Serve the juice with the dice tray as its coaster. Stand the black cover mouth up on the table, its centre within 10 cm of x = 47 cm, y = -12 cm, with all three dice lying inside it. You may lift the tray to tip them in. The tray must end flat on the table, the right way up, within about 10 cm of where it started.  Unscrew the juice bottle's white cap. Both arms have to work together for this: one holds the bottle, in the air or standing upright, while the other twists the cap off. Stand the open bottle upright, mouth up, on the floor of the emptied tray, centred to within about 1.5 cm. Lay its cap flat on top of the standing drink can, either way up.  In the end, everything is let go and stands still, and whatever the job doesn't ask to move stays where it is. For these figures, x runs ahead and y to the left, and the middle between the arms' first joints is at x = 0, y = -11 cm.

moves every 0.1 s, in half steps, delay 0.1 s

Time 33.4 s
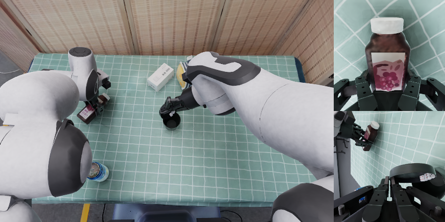C568 R494678323424565491563576515003e556558242 L411711339482596478579501439056e440577260

R511496479530464536497 L458384494
R509500482528466535497 L449374488
R502504494521476529497 L459392484
R504508496519476531497 L473420483
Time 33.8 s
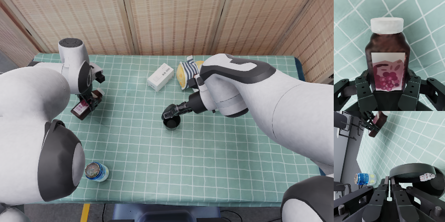C568 R498678318418556485547580537003e559559243 L407702340483596478580500440056e439574258

R506506498520472535497 L487446481498506502490
R510504500522468541497 L495464480498506502490
R518506505522464543497 L497470480496508504490
R525510511520462543497 L497470480496508504490
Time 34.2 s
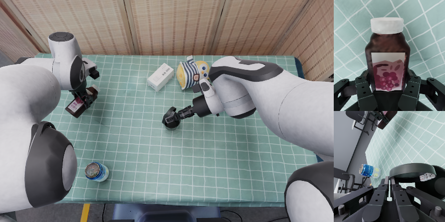C568 R500678313413545479530581551003e563561247 L404697341484596479580500441056e437571255

R527514515518462543497 L499470480498506502490
R527516519516464543497 L501474484
R523518521514468541497 L501480488
R519518521510472537497 L500488490
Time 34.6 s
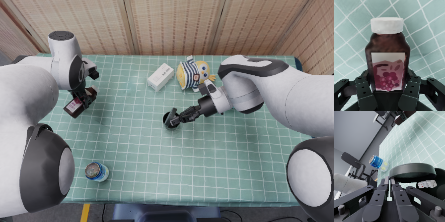C568 R504678312411532467505579561003e568568254 L404694339483596478579500438056e437570254

R517516521508474532497 L498498496
R517514521509474530497 L498504500
R517512521509474530497 L498508504
R515510521507478526497 L498508506
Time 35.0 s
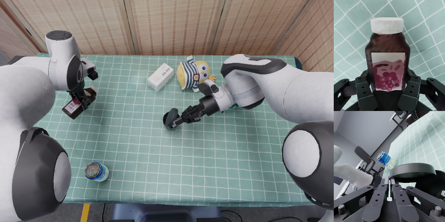C568 R507680312412521457487576564003e572576261 L404692337483596478579500438056e437568252

R511510521505486520497 L498506508
R507508520503492514497 L498506508
R505506516502494510497 L498506508
R505502514502494508497 L498506508
